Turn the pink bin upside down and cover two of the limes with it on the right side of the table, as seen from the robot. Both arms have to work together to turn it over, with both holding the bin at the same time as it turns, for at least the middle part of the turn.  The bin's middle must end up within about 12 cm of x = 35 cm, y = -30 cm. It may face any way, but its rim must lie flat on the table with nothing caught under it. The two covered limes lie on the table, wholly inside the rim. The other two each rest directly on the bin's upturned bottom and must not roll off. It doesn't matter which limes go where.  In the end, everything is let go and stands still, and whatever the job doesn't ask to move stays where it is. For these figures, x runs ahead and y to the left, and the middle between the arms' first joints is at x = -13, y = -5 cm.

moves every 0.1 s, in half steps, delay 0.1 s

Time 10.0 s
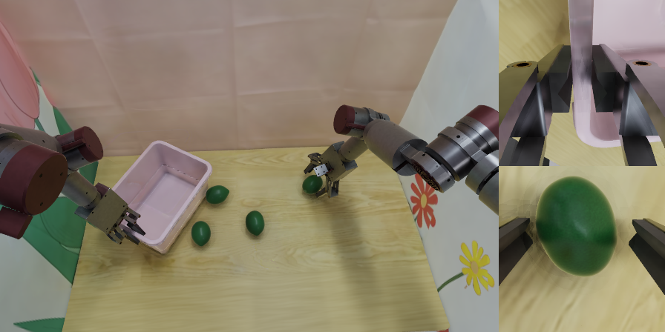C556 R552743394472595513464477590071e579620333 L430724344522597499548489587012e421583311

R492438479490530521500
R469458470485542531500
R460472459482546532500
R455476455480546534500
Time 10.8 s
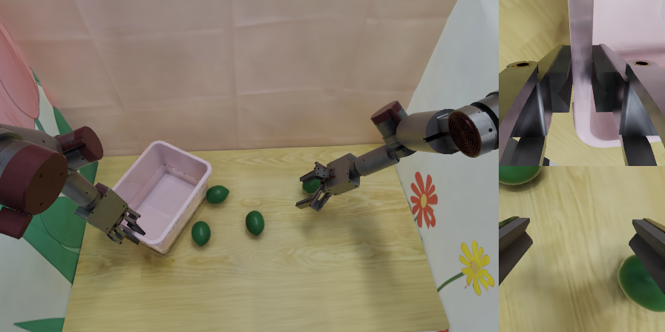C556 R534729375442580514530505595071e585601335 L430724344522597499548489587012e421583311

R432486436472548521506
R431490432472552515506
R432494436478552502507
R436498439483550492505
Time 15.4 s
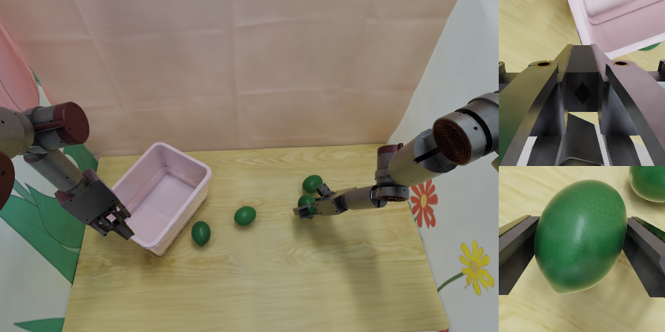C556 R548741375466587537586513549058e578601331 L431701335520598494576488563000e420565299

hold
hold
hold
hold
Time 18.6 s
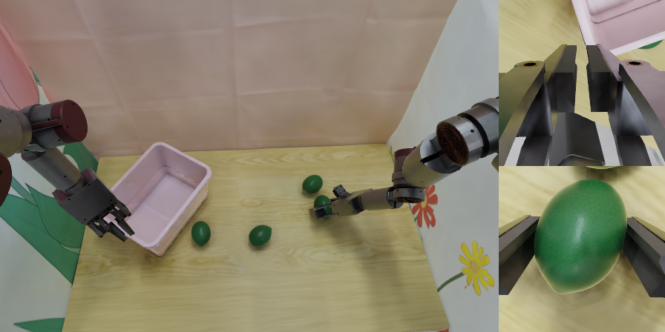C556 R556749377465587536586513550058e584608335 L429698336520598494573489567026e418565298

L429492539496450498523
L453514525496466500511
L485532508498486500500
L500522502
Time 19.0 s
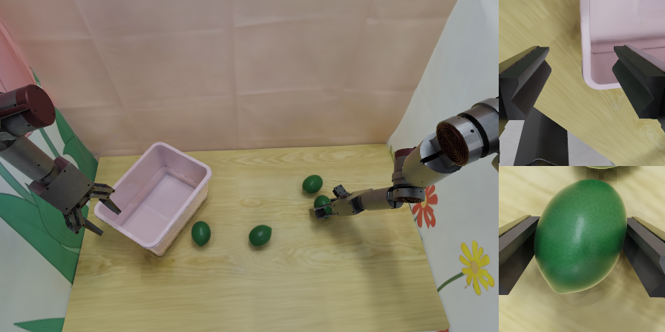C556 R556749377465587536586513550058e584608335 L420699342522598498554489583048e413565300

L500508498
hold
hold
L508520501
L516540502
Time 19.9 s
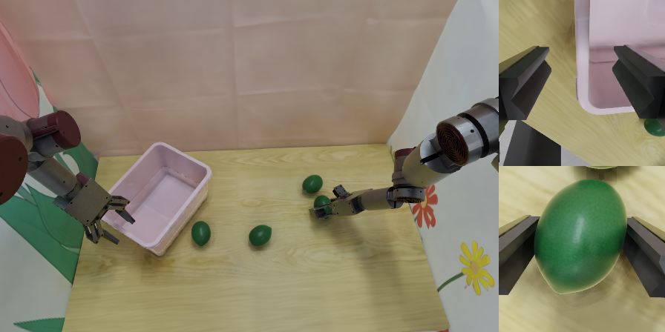C556 R556749377465587536586513550058e584608335 L425716342522597498552490585048e415576308

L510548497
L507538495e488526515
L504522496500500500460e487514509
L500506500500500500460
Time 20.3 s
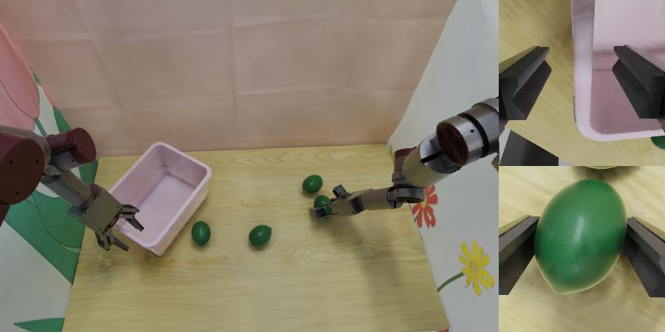C556 R556749377465587536586513550058e584608335 L427724343523597498552489585036e415582311

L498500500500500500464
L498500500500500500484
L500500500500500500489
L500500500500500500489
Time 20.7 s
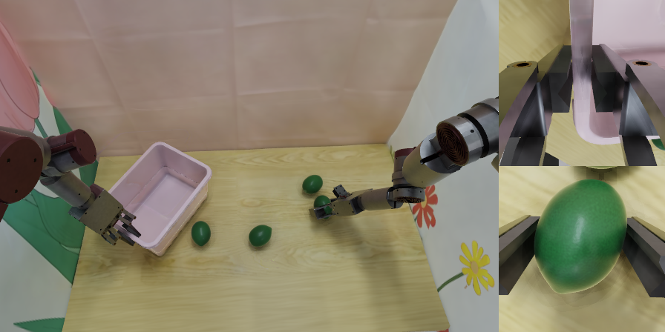C556 R556749377465587536586513550058e584608335 L427724343523597499552489585012e415581311

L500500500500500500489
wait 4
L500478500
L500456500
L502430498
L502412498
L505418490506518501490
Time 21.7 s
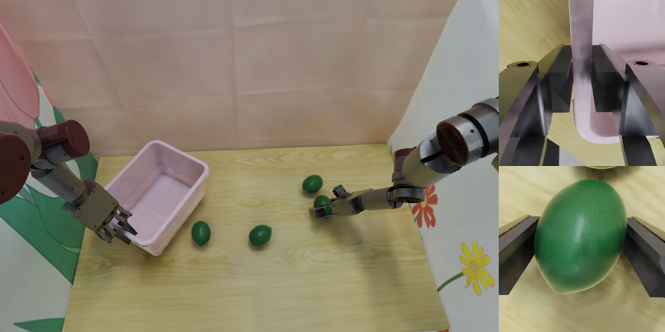C556 R556749377465587536586513550058e584608335 L427712340523597497551491586012e415574306

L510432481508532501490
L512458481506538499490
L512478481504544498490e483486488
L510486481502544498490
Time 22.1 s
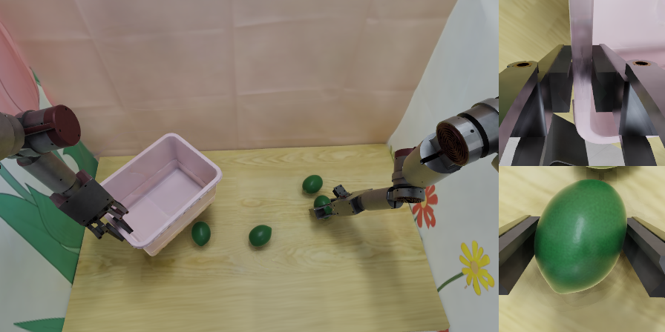C556 R556749377465587536586513550058e584608335 L429702336522597494573488567012e415566300

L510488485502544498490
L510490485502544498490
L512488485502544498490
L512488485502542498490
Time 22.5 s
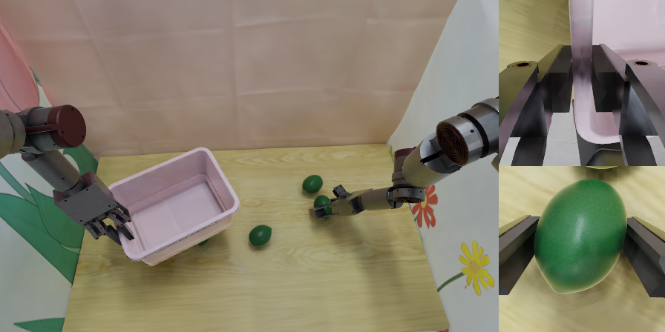C556 R556749377465587536586513550058e584608335 L431700332520597489591486539012e413565299

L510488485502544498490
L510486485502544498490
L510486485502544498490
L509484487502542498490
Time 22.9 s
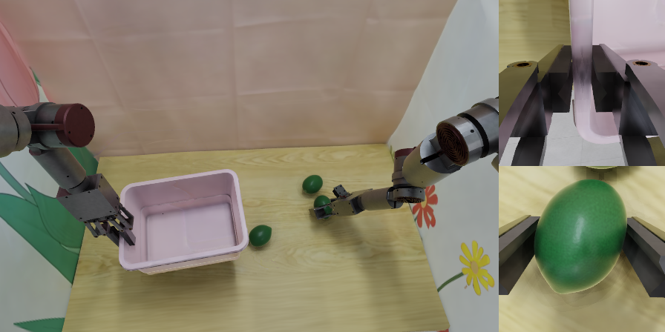C556 R556749377465587536586513550058e584608335 L433697329517597484598484507012e413565299

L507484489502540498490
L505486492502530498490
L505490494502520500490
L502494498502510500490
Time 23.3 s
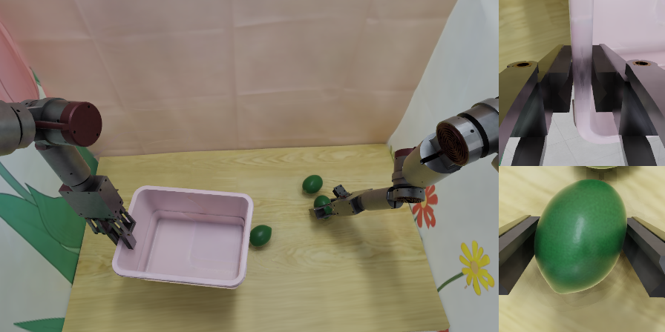C556 R556749377465587536586513550058e584608335 L434695327514597482597483484012e413564298

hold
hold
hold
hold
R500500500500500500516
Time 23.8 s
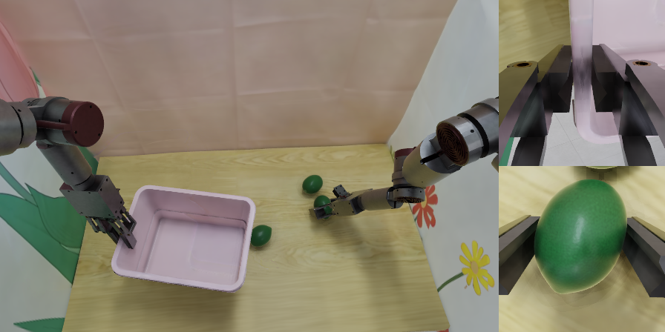C556 R556749377465587536586513550058e584608335 L434694327514597482597483483012e413563297

R500500500500500500516
R500500500500500500514
hold
hold
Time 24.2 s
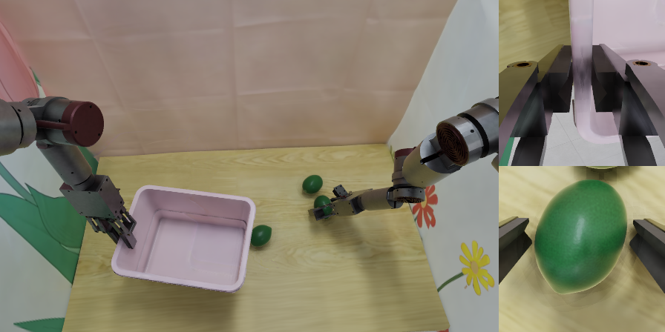C556 R556749377465587536586513550072e584607335 L434694327514597482597483483012e413563297

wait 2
R507482493
R514464485
R517436476497504506500
R518414466495510511500
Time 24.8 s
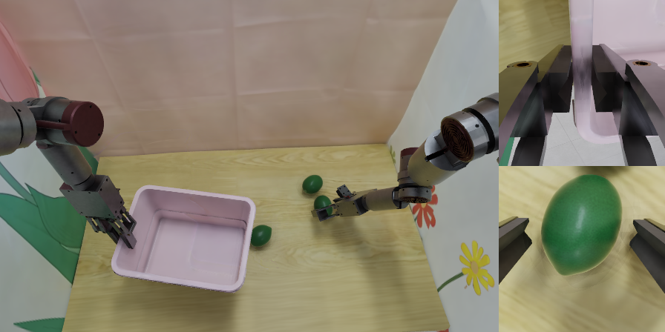C556 R558742372464587535586516549072e584601334 L434694327514597482597483483012e413563297

R488414459490528521500
R457424449487542529500
R440430441488546533500
R432432436490546535500
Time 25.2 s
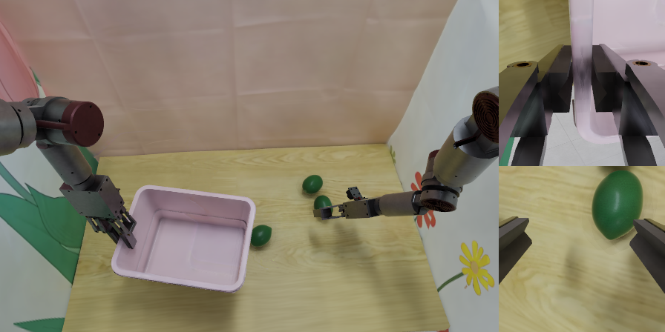C556 R553726361458582538591536523072e586589331 L434694327514597482597483483012e413563297

R429432432494538538494
R427432430496532540493
R433438430497522542488
R441442433499514542492
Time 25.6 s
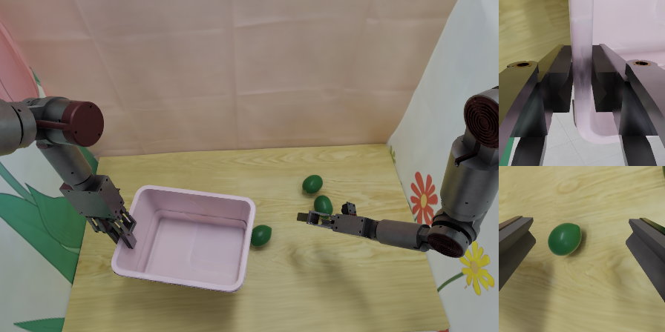C556 R536710347444568547578563501064e581591329 L434694327514597482597483483012e413563297

R447446434499504542488
R447448434499496542492
R451448434499486548487
R453448435498478552491
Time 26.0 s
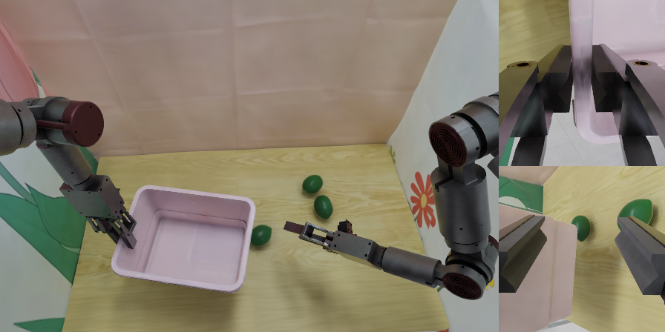C556 R525697334424545546552586502050e578608332 L434694327514597482597483483012e413563297

R460456443495470548487
R463460450495466546492
R466466464495468542495
R471476475492470535500
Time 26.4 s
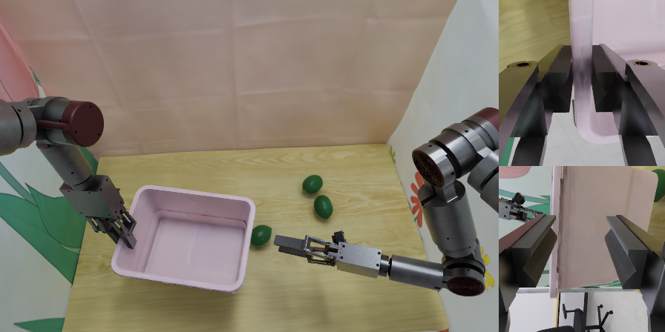C556 R515687323404515524517598507038e579623333 L434694327514597482597483483012e413563297

R473484487495482526500
R476494495496492516500
R486498498497496508500
R496500498
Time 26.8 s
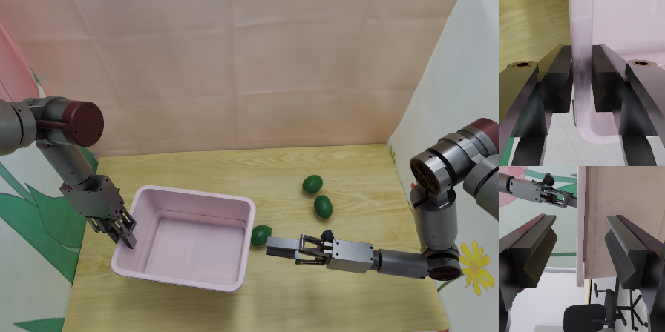C556 R511685322401502515503600505038e580627334 L434694327514597482597483483012e413563297

hold
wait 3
R481500504500500500490
R463502506500500500490
R459500506500500500487
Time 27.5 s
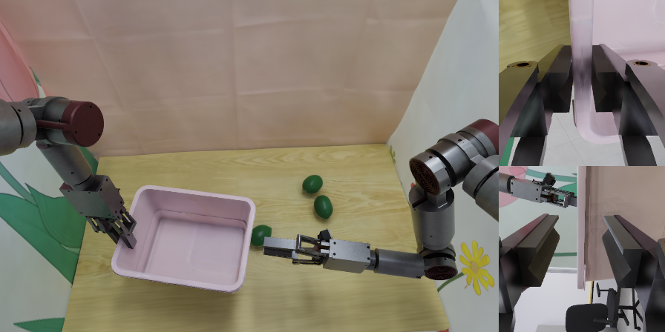C556 R507685323401502515503600504029e580627333 L434694327514597482597483483012e413563297

R463500504500500500493
R470498503502500500495
R475500503
R488500503500500500477
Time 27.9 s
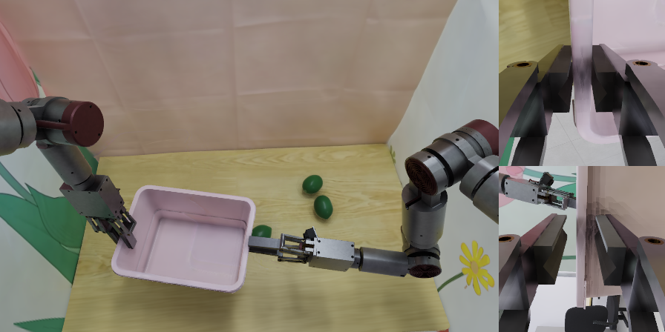C556 R501685324401502515503600505022e577625332 L434694327514597482597483483012e413563297

R498500500500500500478
R500500500500500500490
R500500500500500500493
R500500500500500500493
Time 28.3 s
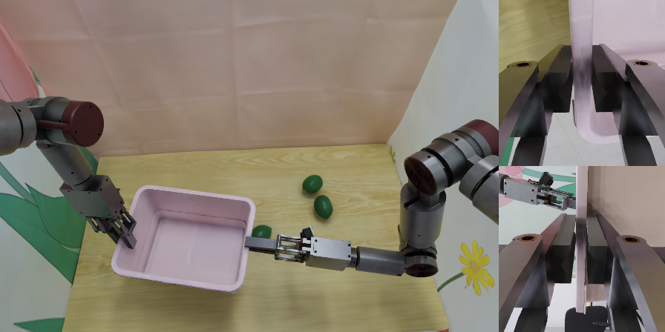C556 R500685324401502515503600504008e577624332 L434694327514597482597483483012e413563296

R498500500500500500493
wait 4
R503484510506502503493 L502482516506502501490
R506468523512504503493 L505464533512504501490
R506452537522506502493 L508440555522506502490
R507438549530506503493 L511424570530508503490
R508430553532508501493 L514414578534508502490
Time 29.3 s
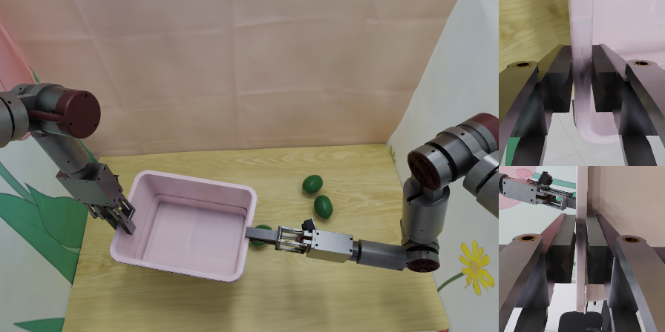C556 R501677330402498519501598518008e577619332 L435683337511599495597488477012e415558290

R510428553534510502493 L515412580534510502490
R510428555538510502493 L515414582536510500490
R508432555538510500493 L515414582540510498490
R508432553540510498493 L515414580543510497490
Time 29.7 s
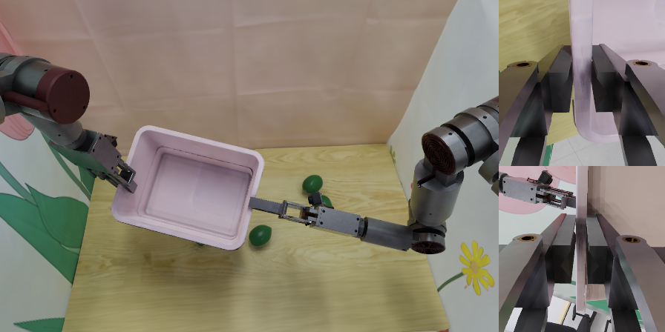C556 R503662341403492524503590544008e579609333 L437666354512597521594496467012e416551279

R508430553542512499493 L518414578545510497490
R507436549545512497493 L518420574545510497490
R507440545543510497493 L517424568543512495490e484484458
R508444541543510495493 L517430562543512493490e480486464
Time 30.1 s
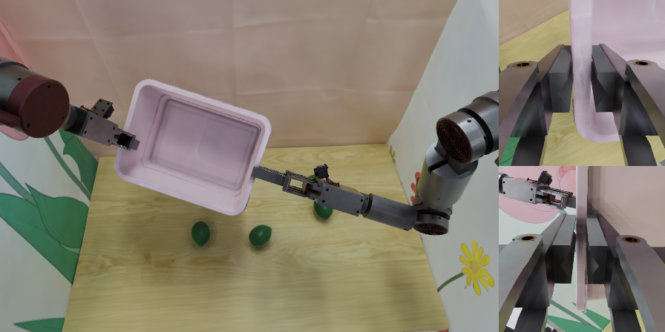C556 R505650351405486528510571570008e580600331 L441649371517585550591505460012e415547269

R506450537545510493493 L516434558545512491490
R505454533543510493493 L515440550543510491490
R507458531543510495493 L515442544543508491490
R505460527543510493493 L512446538543508491490
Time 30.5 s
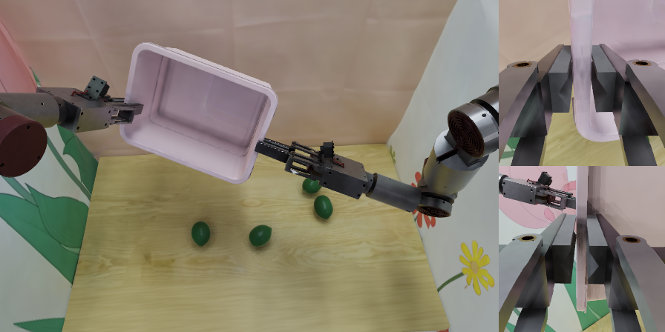C556 R507640359407481530520543588008e580594329 L444636383527562573588514455012e413545265

R503464525541510490493 L511450531543508491490
R502464520543508493493 L511454525541508490490
R502468516543506493493 L510458521541508490490
R502470514543506491493 L508458515541508488490
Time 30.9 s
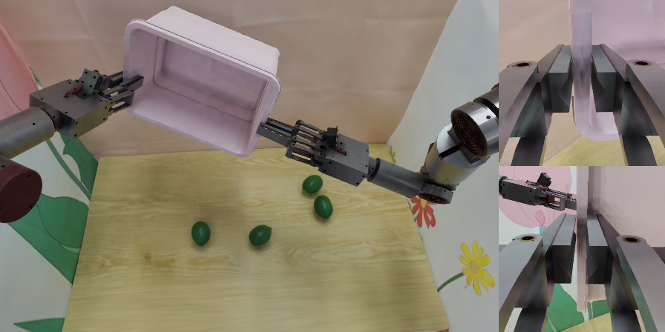C556 R508632364407477529527511596008e579592327 L446624389536533587587523456012e412547269

R503472512543506491493 L507460509541506488490e468528575
R501472508543506493493 L506462505541506490490e465538585
R499472506543506495493 L504460500540506488490
R500470504543504495493 L503458494541506490490
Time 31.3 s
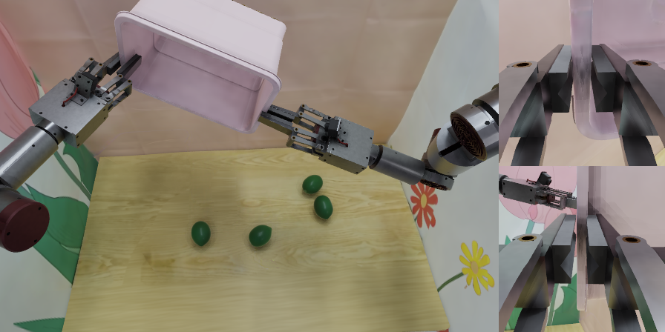C556 R508626366407473525532477592008e577591326 L447612390541500591586533461012e408554284

R500470502543504495493 L501458490541504490490
R500468502543504495493 L502456484539504492490
R500464500545502497493 L500452480541504494490
R498458500546502499493 L501442474543504495490
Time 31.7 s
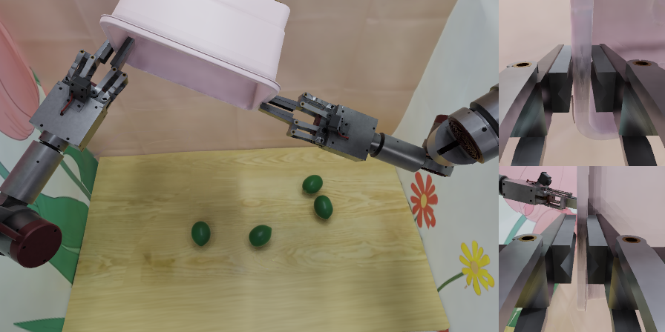C556 R508619366407469518533447578008e577590325 L447600387543468585587541471012e407565299

R496458498544502499493 L501440470543504497490
R496454498542500503493e513492505 L501434468540504500490
R496452498540500504493e517492508 L502430466538502502490
R500462502530500503493 L505446472528502503490
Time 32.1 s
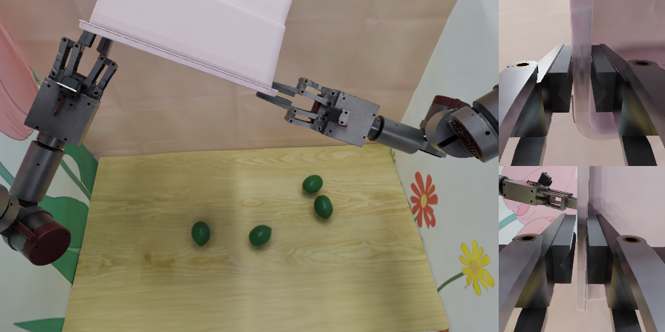C556 R507610366407464508534425557008e577590325 L446584380544443569586548485012e408573306

R500472502520500502493 L504462480518502502490
R500486500510500501493 L503482490508502501526e490500501
R500496500 L504498496502502500526e488502501
L502500498500502498520
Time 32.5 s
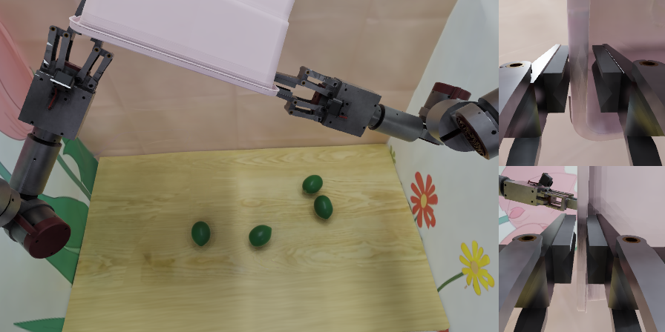C556 R507607366407463504534421551008e578589325 L448580378545438564586550488032e408573306

L500500500500500498505
hold
hold
hold
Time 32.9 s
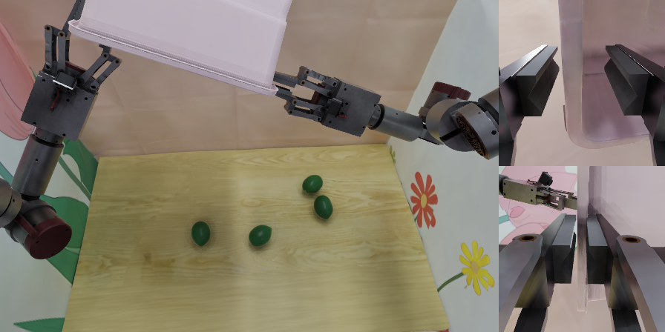C556 R507607366407463504534421551008e578589325 L448580378545438564586550487036e407574307

L491510489
L484520478
L479532472
L474540465e470530519
L479534472e460524514
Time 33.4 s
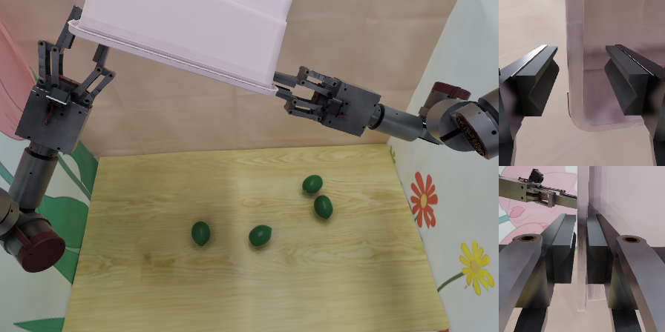C556 R507607366407463504534421550008e578589325 L444586371546438564586550488036e406577309

L480522482
Re510496505 L489510491
Re510496505 L498504498e488500499
Le488498499
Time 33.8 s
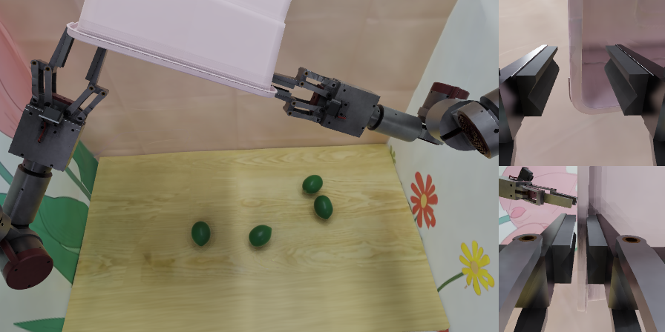C556 R506607366407463504534421550008e579589326 L442588369545437564586549488036e401581311

hold
hold
hold
hold
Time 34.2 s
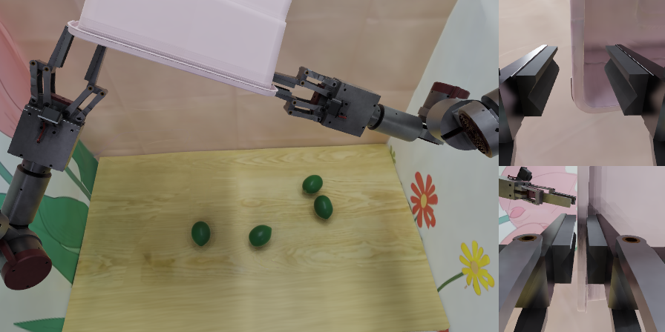C556 R506607366407463504534421551008e579589326 L441588369545437564586549488036e400581311

hold
R514518500498506498493
R526536499495512493493
R535564494489518489493
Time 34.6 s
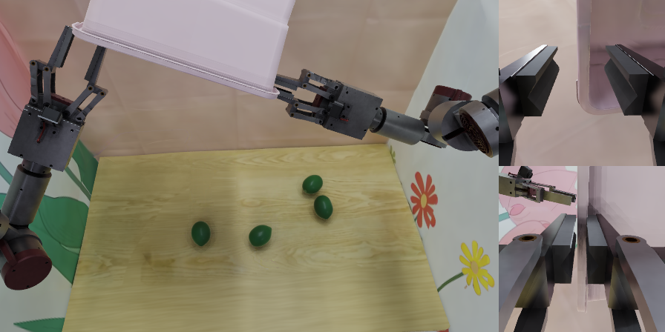C556 R509611366407465509534421550008e579589326 L441588369545437564586549488036e400581311

R540588488485524486493
R538602484482526484493
R536608482480528482493e501522512
R536610482482528482493e504528517
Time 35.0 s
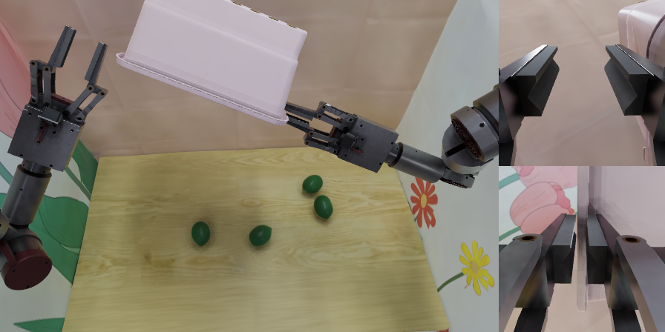C556 R517631363407479531535421551008e577593326 L441588369545437564586549488036e400581311

R540610482482526482493
R540612482482526480493
R540612480484526480493
R542612480486524478493e508560521
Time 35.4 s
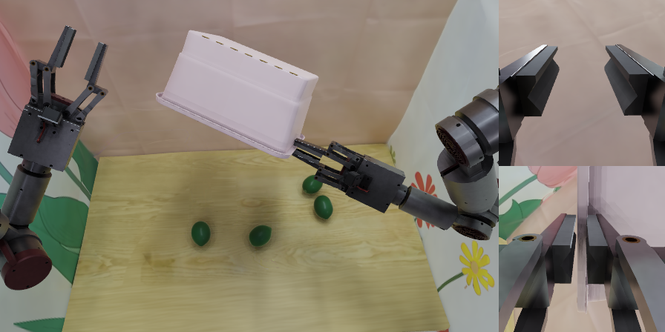C556 R527654360414496551535422552008e577602329 L441588369545437564586549488036e400581311

R544612481486524476493e514560522
R550610483487526474493
R552610482489524473493
R554608482495522471493
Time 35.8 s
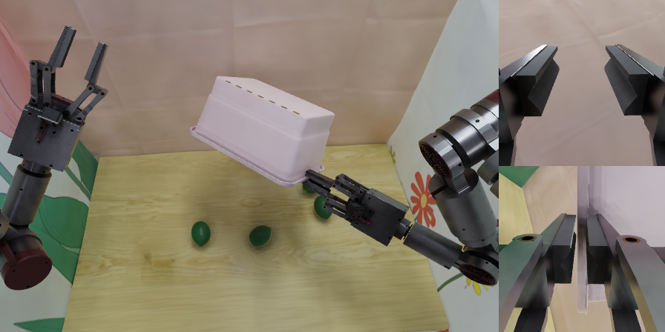C556 R537677356426516565529420552008e578616332 L441588369545437564586549488036e400581311

R558606482497522470493
R566602483504522466493e514590500
R570596483510520463493e517598494
R574584490516520464493
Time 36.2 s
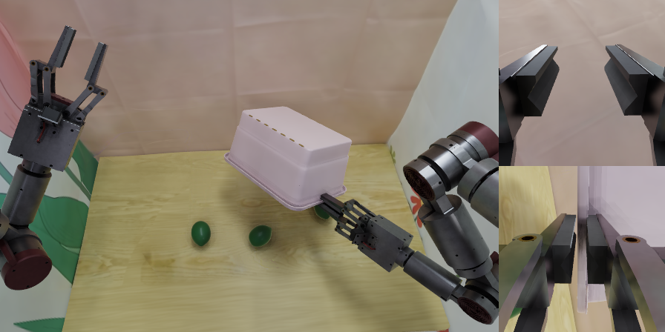C556 R550697353443529577514412544008e579634330 L441588369545437564586549488036e400581311

R573568494522520464493
R561556495524522466493
R551548497526524469493
R526568497514516481493
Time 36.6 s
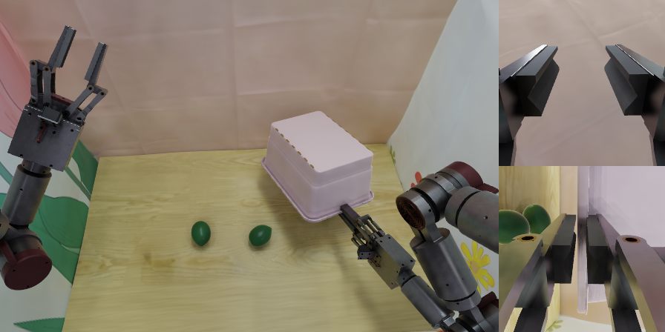C556 R564709354465525590495403524008e581652325 L441588369545437564586549488036e400581311

R509590495503510492493
R503584494
R499574494
R499566494496498500493
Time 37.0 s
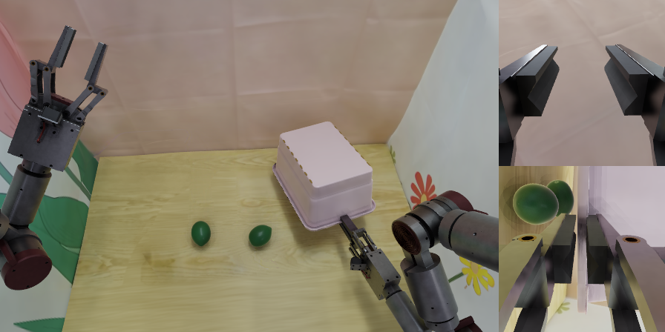C556 R565726354470524592493403523008e581661319 L441588369545437564586549488036e400581311

R501560494494498499493
R500556498486500497493
R500556498481500494493
R498550500483500494492
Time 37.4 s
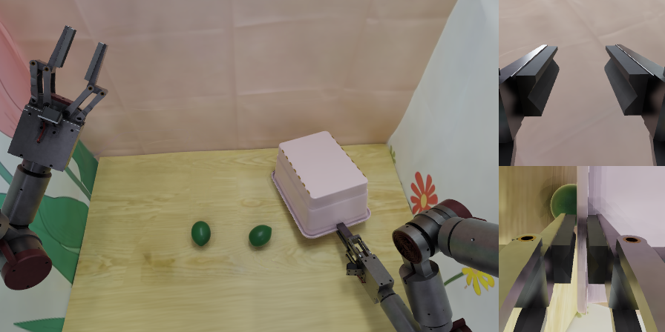C556 R565737354470532590490405531008e582664317 L441588369545437564586549488036e400581311

R498544500486500497492
R498534500492500499492
R500526498
R500514498
